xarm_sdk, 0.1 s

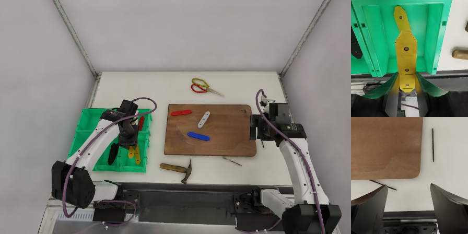R 250 -307 175, 55 -1 -83, -1 -100 0, 70. L 210 245 125, 18 0 -98, -2 -100 0, 25. Camera -153 13 975, 52 4 -85, 3 -100 -3
right.set_servo_cartesian([249.8, -306.6, 175.3, 179.8, -33.5, -0.6])
right.set_gripper_position(674)
left.set_servo_cartesian([209.7, 244.7, 124.7, 180.0, -10.2, -0.9])
left.set_gripper_position(237)

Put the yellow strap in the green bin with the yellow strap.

right.set_servo_cartesian([249.7, -306.6, 175.1, 179.8, -33.5, -0.6])
right.set_gripper_position(680)
left.set_servo_cartesian([207.5, 244.5, 97.3, 180.2, -9.9, -0.6])
left.set_gripper_position(0)
